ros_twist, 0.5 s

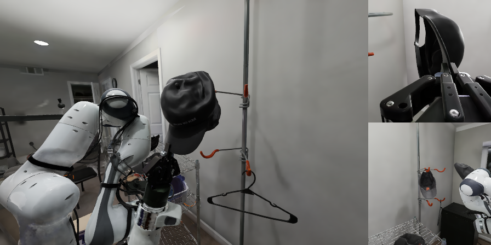R 324 -181 309, 36 -1 93, -93 -9 35, 6. Camera 135 -519 444, 59 79 -15, 80 -60 -4

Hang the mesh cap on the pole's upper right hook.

twist: {linear: {x: 0.021, y: -0.103, z: 0.049}, angular: {x: 0.09, y: 0.17, z: 0.06}}
gripper: {position: 0.000}
